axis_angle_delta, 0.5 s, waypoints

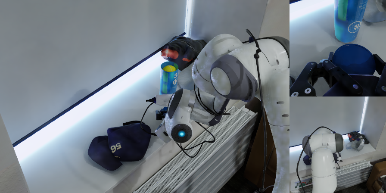R 660 -91 53, 73 -45 -52, -53 -85 0, 78. Camera -168 588 1081, 63 -41 -66, -55 -84 0

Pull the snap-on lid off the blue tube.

position: 0.7 0.3 -3.4; rotation: -0.26 -0.29 0.92 2.5; gripper: 3.7
